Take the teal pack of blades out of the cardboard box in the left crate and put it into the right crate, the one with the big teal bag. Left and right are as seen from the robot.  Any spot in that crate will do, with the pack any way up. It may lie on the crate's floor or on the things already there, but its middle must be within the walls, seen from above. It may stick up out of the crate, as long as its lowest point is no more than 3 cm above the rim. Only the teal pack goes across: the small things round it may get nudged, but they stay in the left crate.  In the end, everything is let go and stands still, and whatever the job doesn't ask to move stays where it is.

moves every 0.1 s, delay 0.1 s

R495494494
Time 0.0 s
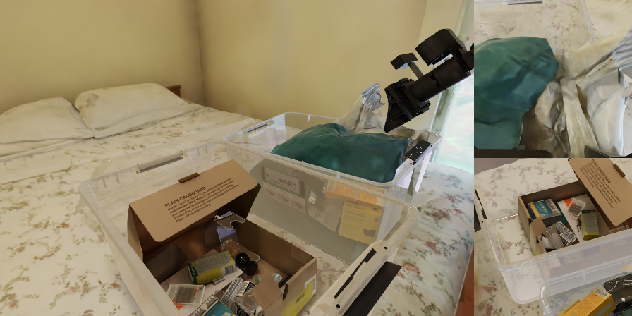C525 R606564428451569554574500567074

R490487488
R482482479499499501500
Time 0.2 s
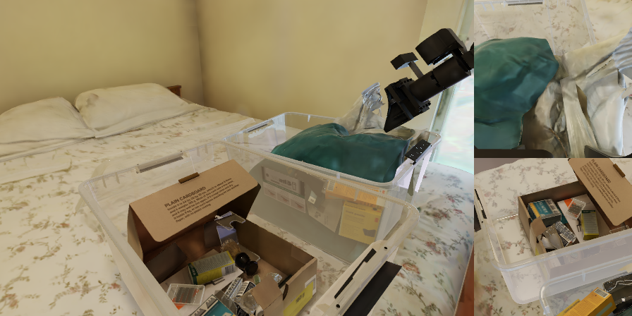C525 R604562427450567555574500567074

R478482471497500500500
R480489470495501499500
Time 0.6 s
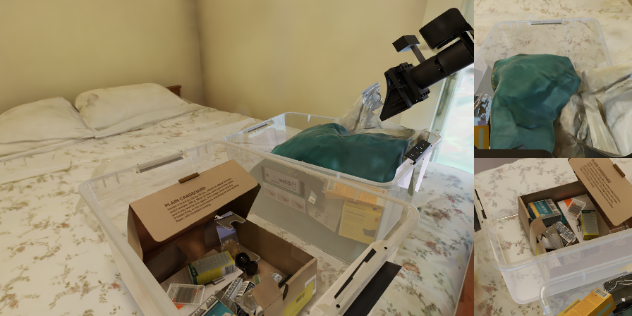C525 R595552418444563554571502571074

R478507469492502496500
R488509478493503496500
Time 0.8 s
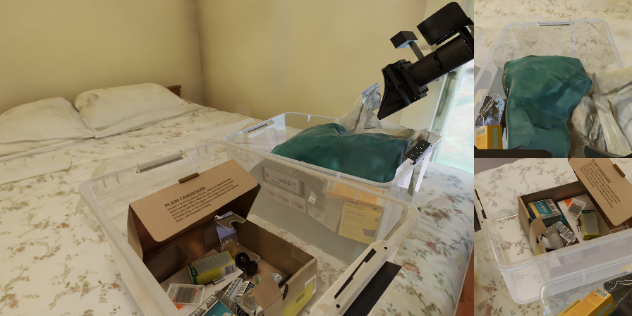C525 R590551413443564551569504572074

R487508479494503496500
R483507477494503497500
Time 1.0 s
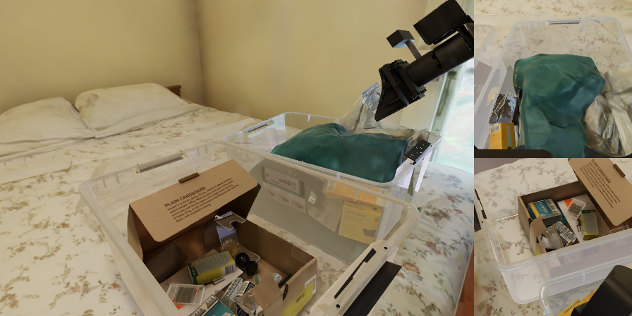C525 R588551409443565550569505572074

R476505472494501497500
R481508476494501497500
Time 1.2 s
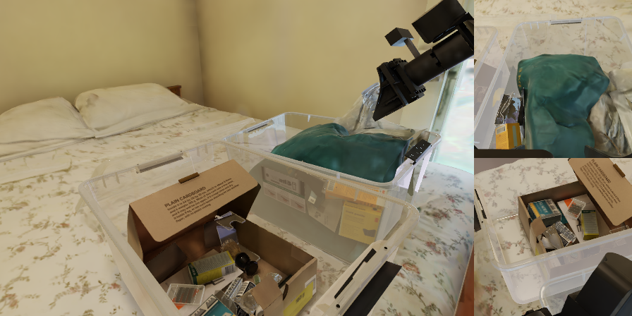C525 R583549405442565549568507573074

R482509478494501497500
R481510477494502497500
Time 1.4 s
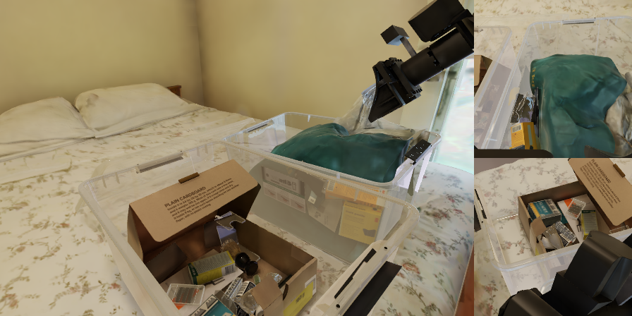C525 R579549401441565547567509573074

R475509472494501497500
R480510475495500497500
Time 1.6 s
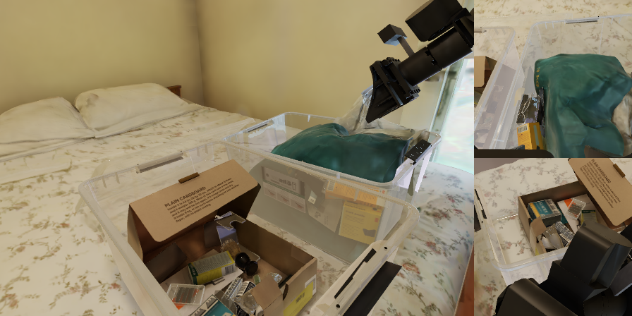C525 R575548397439566545567511574074

R481511477495501497495
R480511477495501497495
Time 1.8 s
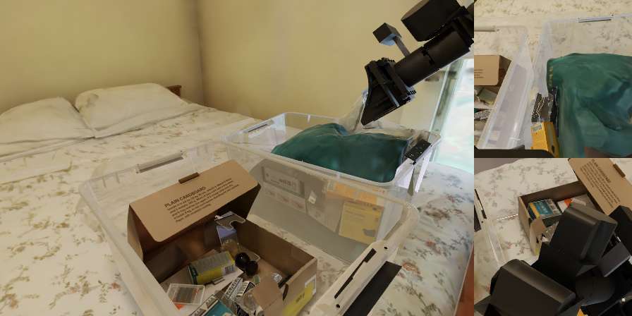C525 R571548393438566543565513575071

R473510472495500497500
R478511476495500497500
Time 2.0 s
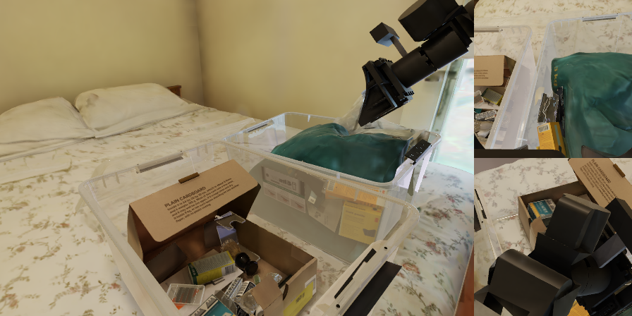C525 R567548389437566541564515575067

R479514477495500496500
R479514476495501496500
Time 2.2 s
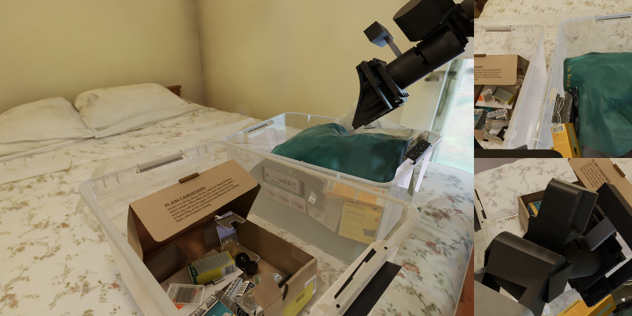C525 R563548385436566539563516576067

R473513472495500497500
R479514476496500496500
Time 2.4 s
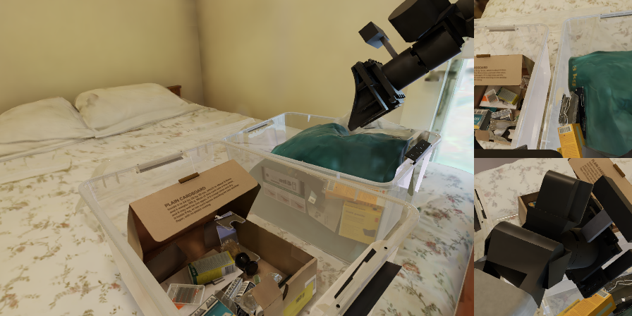C525 R558548381435566537562519576067

R480516476496500496500
R479517476496500496500
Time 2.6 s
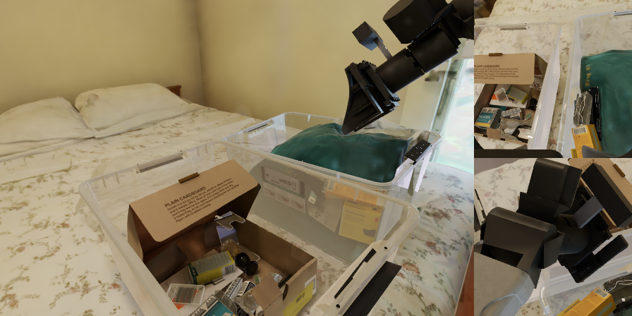C525 R554548377434567535561520576067

R473516471495499496500
R479517476496499496500
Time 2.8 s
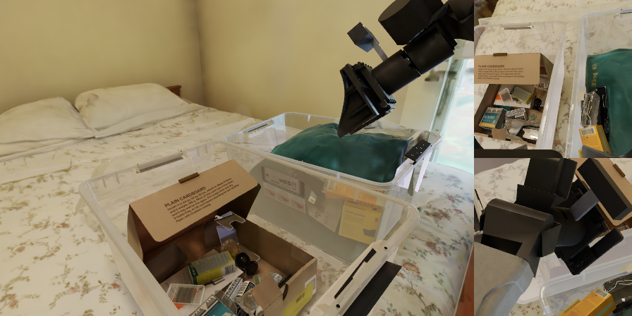C525 R550548372433566533560522577067

R479520477496500495500
R479521476496500495500
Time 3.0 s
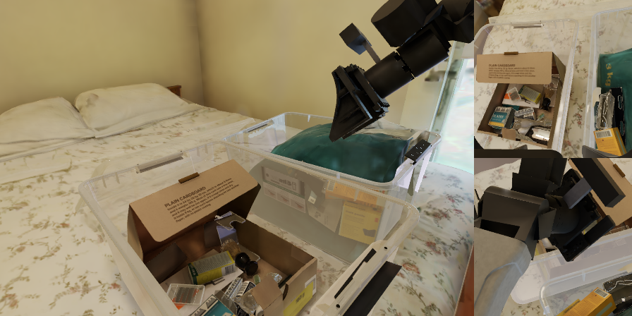C525 R546549369433567531559523577067

R471520471495499496500
R479521475496499496500
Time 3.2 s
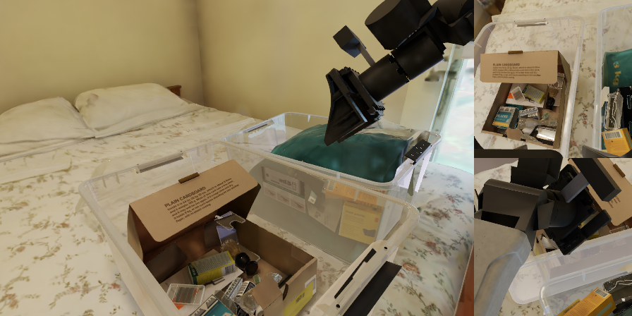C525 R541549365431566529558526577067

R481526476496499495500
R480527475496499494500
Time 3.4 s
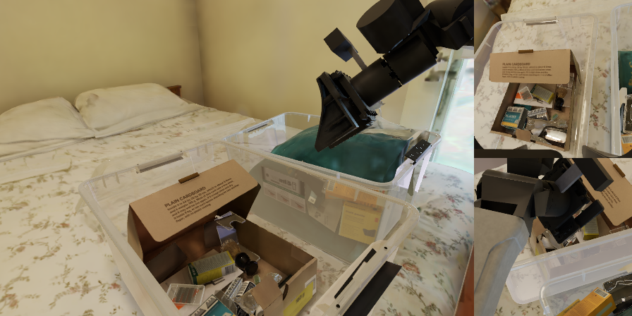C525 R538551361431567528557527578067

R472527471496498496500
R479526475496498495500
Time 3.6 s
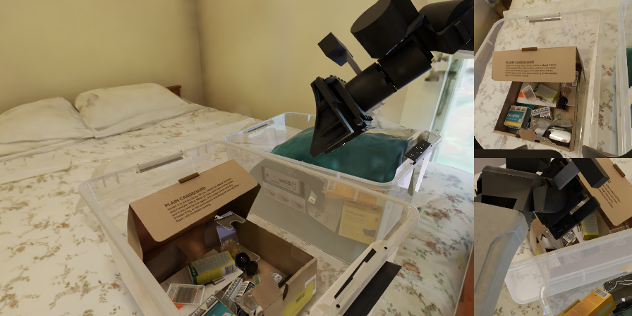C525 R532552357429566526556529577067

R483534475497498494500
R482536475496498494500
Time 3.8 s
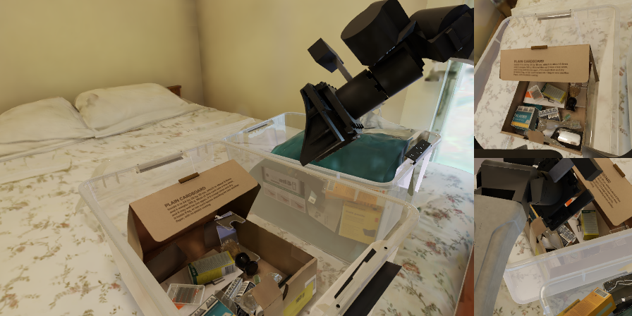C525 R529555354430567525555530578067

R477539472496498495500
R481534476496498495500
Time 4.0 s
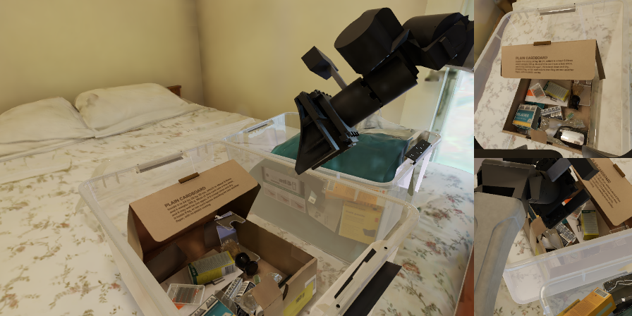C525 R526557351430567523555530578067

R484540476497498495500
R484542477497499496500
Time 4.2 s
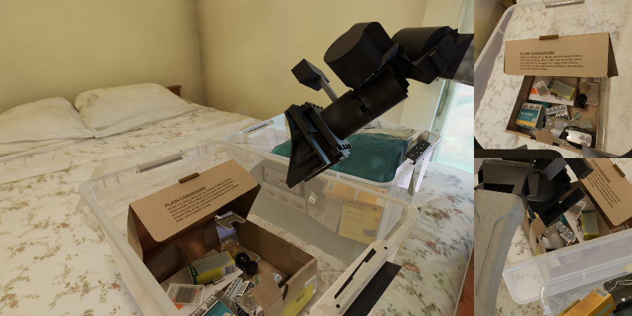C525 R523562348430568522554530578067

R482544476496499497500
R480554476497499496500
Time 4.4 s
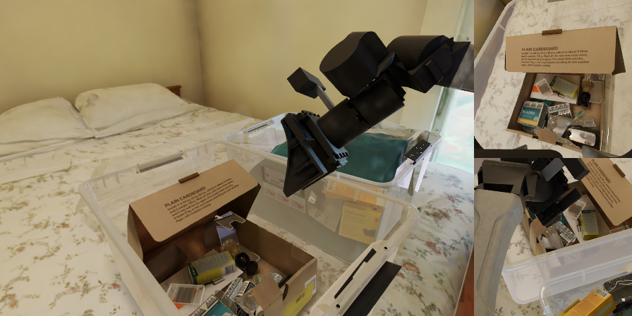C525 R521563345429567521553532578067

R482564477497499495500
R485562480498499495500
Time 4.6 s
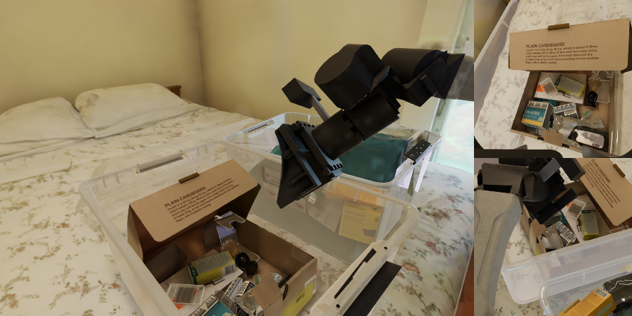C525 R518570342429568520553533578067

R488556483498499496500
R489546485
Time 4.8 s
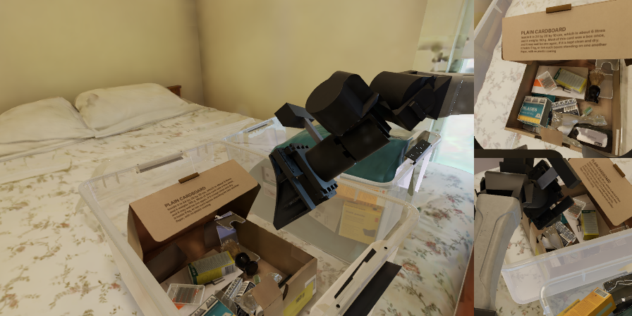C525 R517577340431570519554531578067

R491540487
R492537488
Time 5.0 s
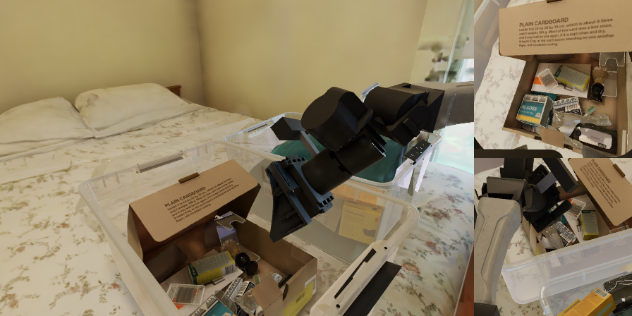C525 R516581339430569519553532578067

R494536489
R497533491499500497500
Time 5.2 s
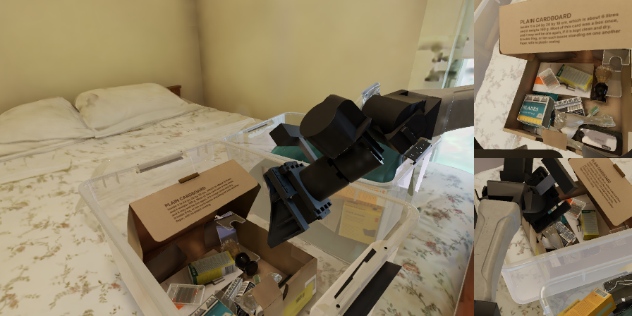C525 R514582338429568518553534578067

R499534493500500495500
R500535493500500495500
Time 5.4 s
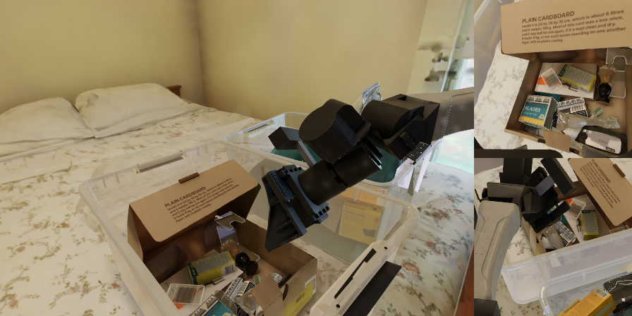C525 R514583337429568518552534578067

R500535493500500495500
R501536493500500495500
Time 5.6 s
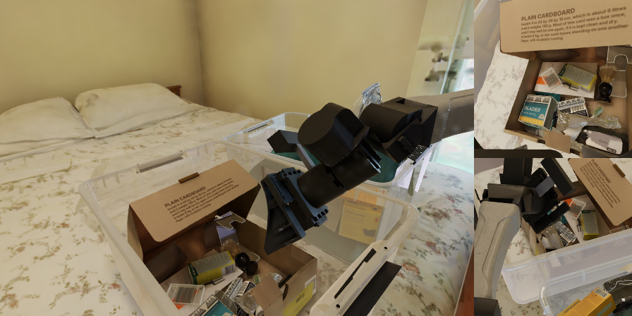C525 R513584337428568518552535578067

R502537493500500494500
R502536494500500494500
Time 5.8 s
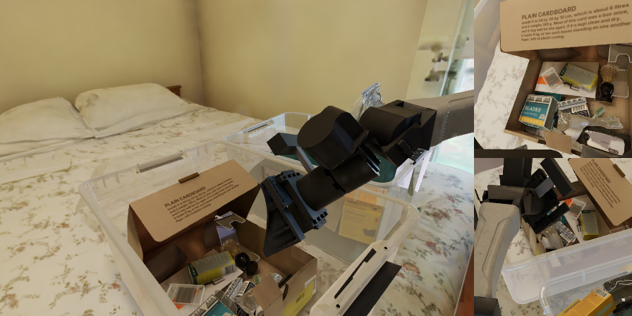C525 R513585336428567518552535578067

R503533495500500494500
R503531496500500494500
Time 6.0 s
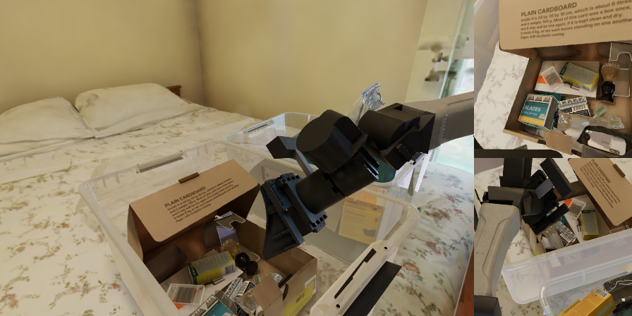C525 R513586336428568518552535578067

R504530496500500494500
R504529496500500494500
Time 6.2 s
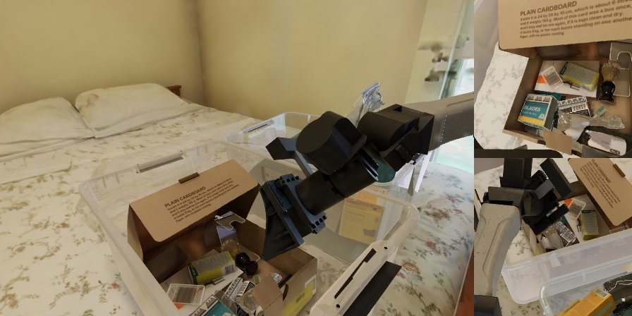C525 R513586336428568518552535578067

R504529496500500494500
R504527496501500494500
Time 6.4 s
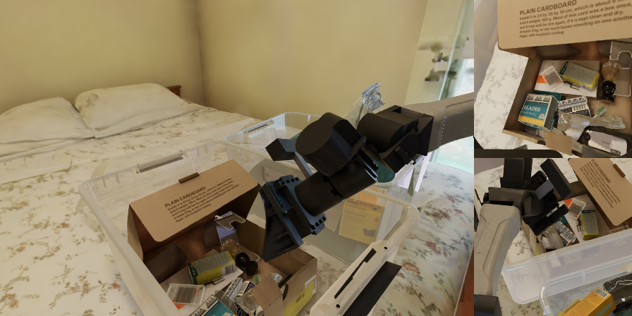C525 R513589336429568518553534578067

R504519497501500496500
R503508498
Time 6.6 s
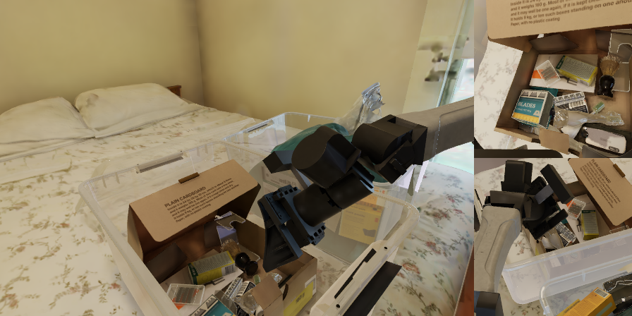C525 R514594335432571518554532578067

R501498500
R498492502
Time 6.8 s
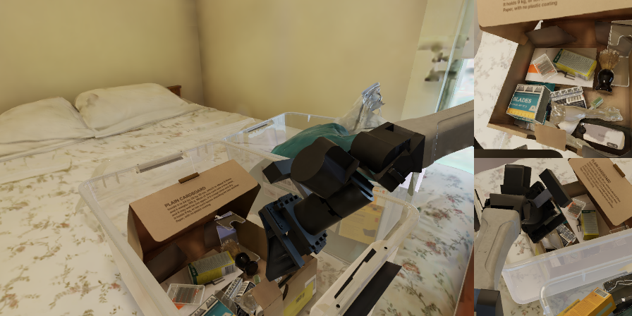C525 R515596335433572518554531578067

R498491502
R498491502
R498492502
R498492502
R498492502
R498492501
R498492501
R499493501
R499493500
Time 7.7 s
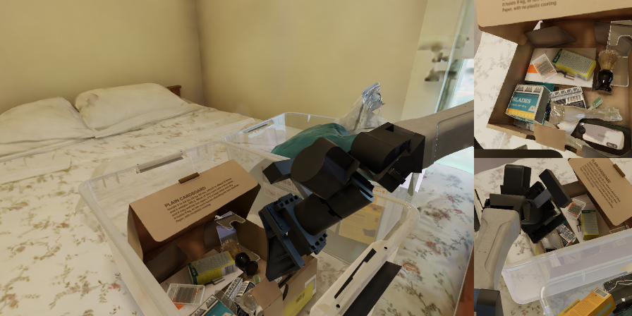C525 R514595335433572518554531578067

R499493500
R499493500
R500494500
R500495500
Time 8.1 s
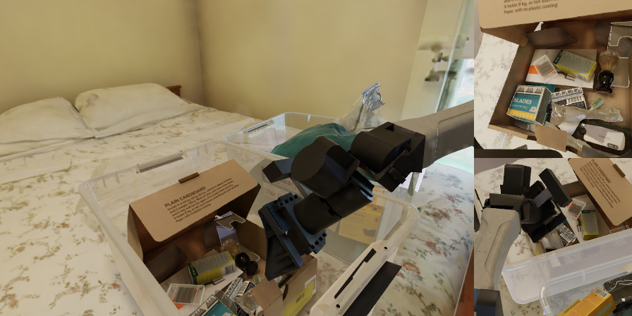C525 R514595335432571518554531578067

R501497500
hold
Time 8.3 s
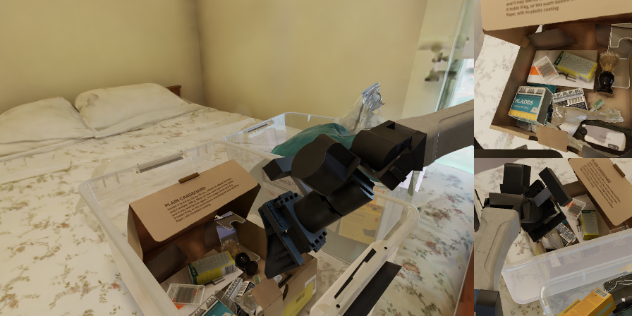C525 R514594335432571518554532578067

hold
hold
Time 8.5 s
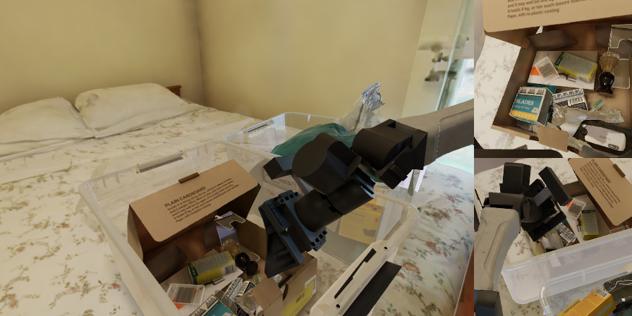C525 R514593335432571518554532578067

R501502500
R501502500
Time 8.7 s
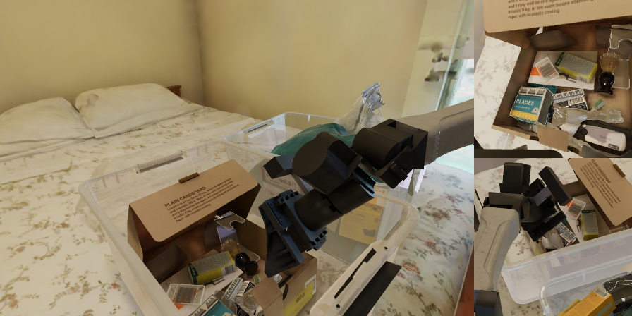C525 R514593335432571518554532578067

R493505499500495502485
R486509498499490504485
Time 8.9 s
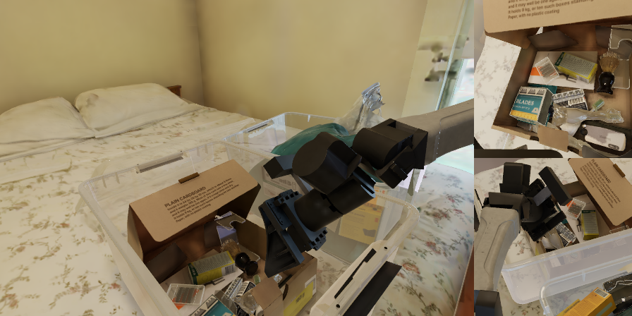C525 R514593335431570518554532578059

R476516495499483507476
R470525495498478508489
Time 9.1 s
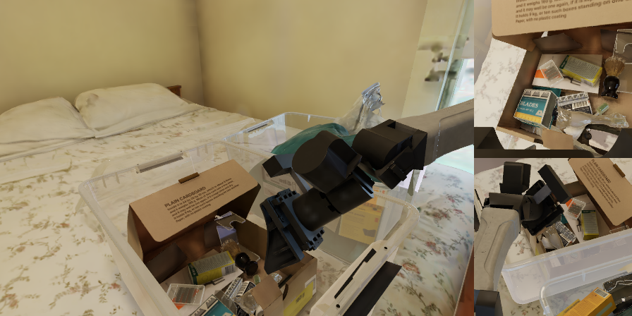C525 R511592334427567514548535581045

R466533496499478507481
R466542495499480505500
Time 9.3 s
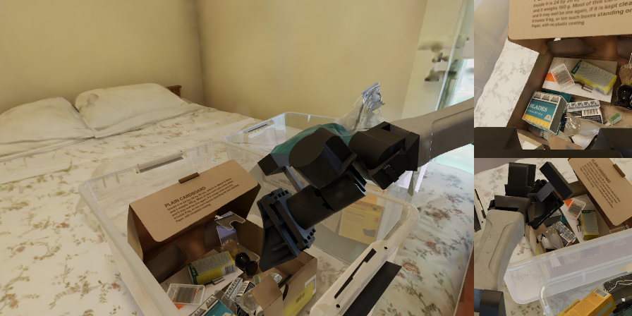C525 R506591334422562506538540584032

R476547493500484500493
R482547491500488497505
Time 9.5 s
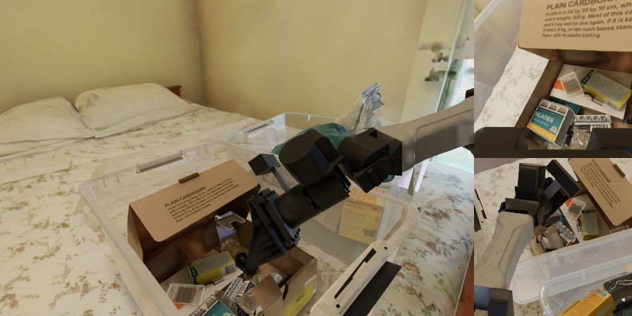C525 R501596334420560500531541586026

R486540491500492497500
R486533493500494498500
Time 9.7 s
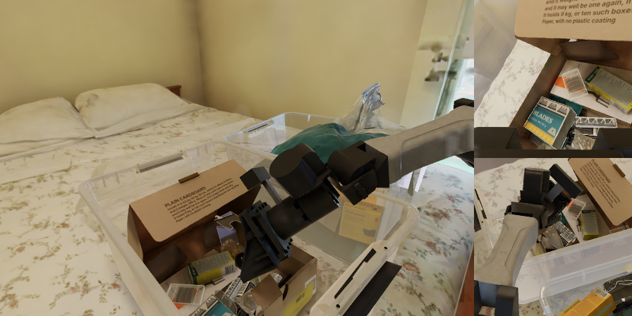C525 R499599333420560497528541587026

R489534496500496497500
R492536497501497496500
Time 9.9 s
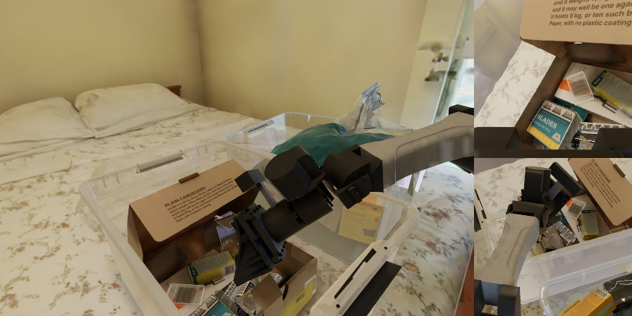C525 R496598332419558496526542587026

R495539499501497494500
R497541500501497493500
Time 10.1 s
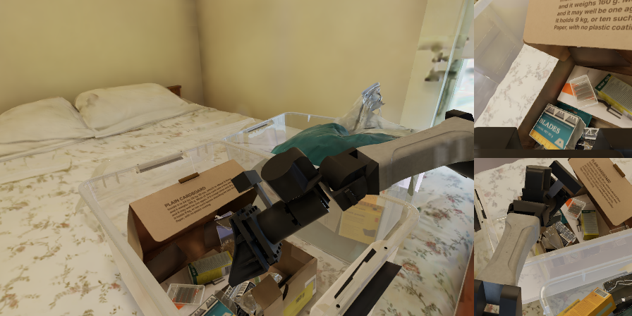C525 R494599332418557496525543587026

R498541500501497493500
R500543500501497492500
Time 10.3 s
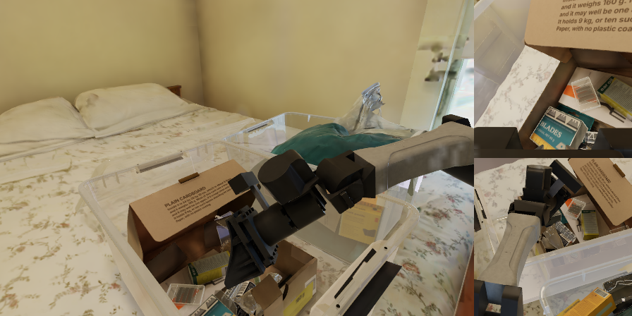C525 R493599332417556496524543587026

R501543501501498492500
R503542501501498491500
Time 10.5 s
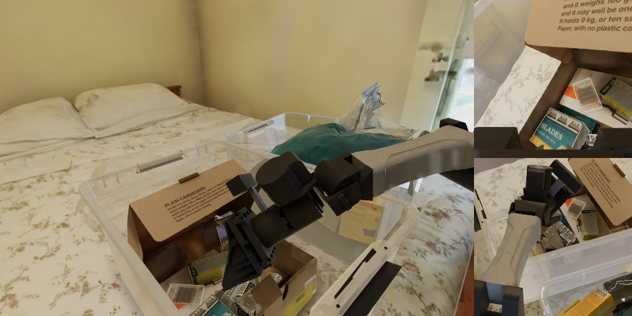C525 R492600331417556495524543587026

R505540502501498491500
R506538502501498492500
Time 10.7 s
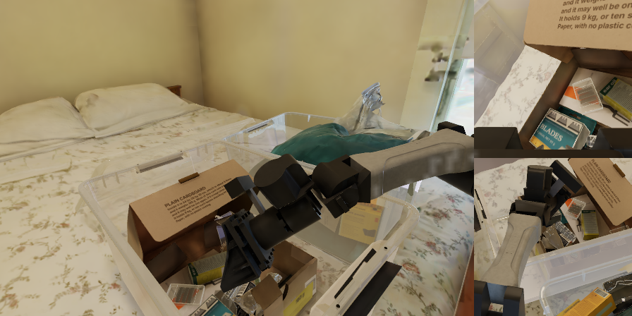C525 R491601331417556495524543587026

R506537502501498492500
R506537502501498492500
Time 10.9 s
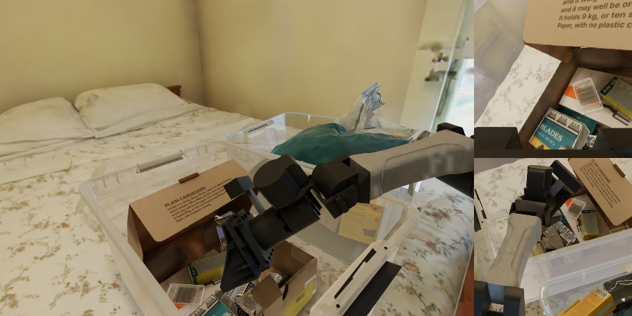C525 R491601331417556495524543587026

R506537502501498492500
R506535502501498492500
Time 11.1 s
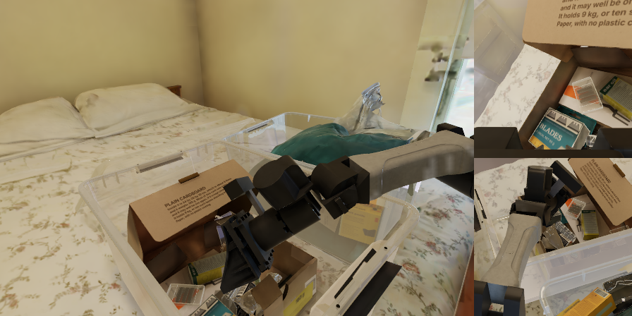C525 R492603331418557495525543587026

R505527501501499494500
R503514500501499496500
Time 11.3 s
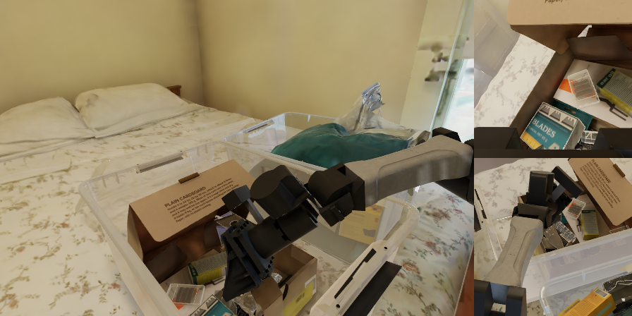C525 R493610332422562495526540588026

R500498499
R500497498
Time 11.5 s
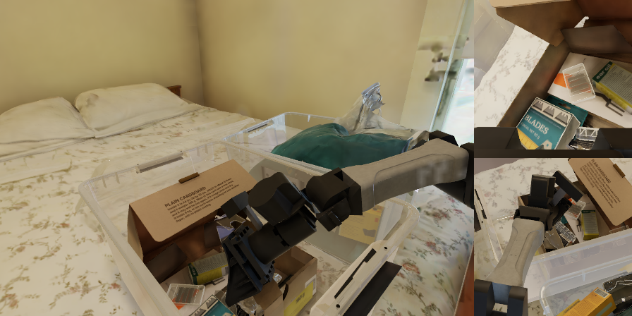C525 R493611332422562495526540588026

R500497498
R499497499
